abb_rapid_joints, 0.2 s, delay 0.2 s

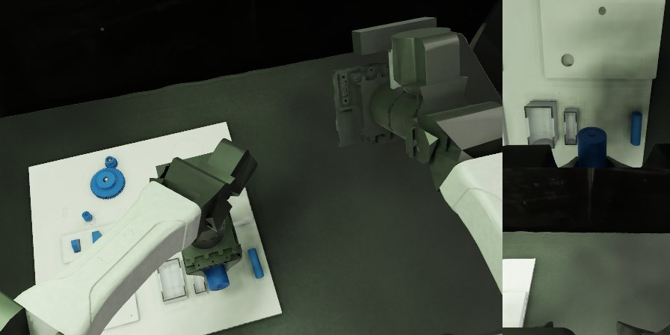R joints -1 73 72 -41 -1 0, 340 -254 227, 75 0 -66, -1 -100 -1, 74. L joints -45 107 83 -61 -6 -46, 230 5 75, 14 1 -99, 3 -100 -1, 29. Camera -2 -2 819, 46 -11 -88, -25 -97 -1
T_ROB_R: MoveAbsJ [-0.9,72.7,71.7,-40.7,-0.8,0.1], vmax, fine, tool0;
T_ROB_R: g_MoveTo 74.0;
T_ROB_L: MoveAbsJ [-44.6,106.8,83.0,-61.0,-6.3,-45.9], vmax, fine, tool0;
T_ROB_L: g_MoveTo 29.2;

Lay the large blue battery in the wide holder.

T_ROB_L: MoveAbsJ [-31.9,108.7,87.9,-71.5,1.5,-32.5], vmax, fine, tool0;
T_ROB_L: g_MoveTo 18.8;
